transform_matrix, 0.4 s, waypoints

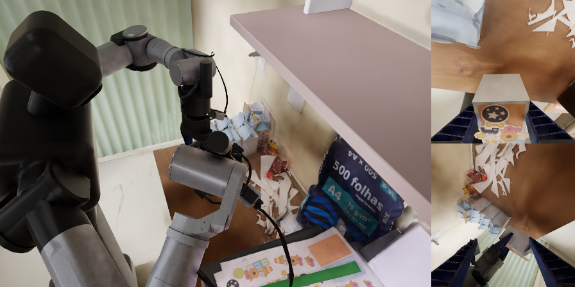R 377 -161 229, 36 53 -77, -78 -28 -56, 86. L 352 6 130, -5 -23 -97, 38 -91 19, 62. Camera 189 -627 816, 24 68 -69, 94 -34 0
right matrix: 0.510 -0.780 0.363 0.377 -0.801 -0.276 0.532 -0.161 -0.315 -0.561 -0.765 0.229; gripper: 0.086
left matrix: 0.926 0.376 -0.048 0.352 0.356 -0.906 -0.228 0.006 -0.130 0.194 -0.972 0.130; gripper: 0.062

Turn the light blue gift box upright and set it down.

right matrix: 0.353 -0.868 0.348 0.367 -0.798 -0.085 0.597 -0.151 -0.489 -0.488 -0.723 0.232
left matrix: 0.811 0.580 -0.077 0.363 0.538 -0.790 -0.293 -0.001 -0.231 0.196 -0.953 0.147; gripper: 0.060
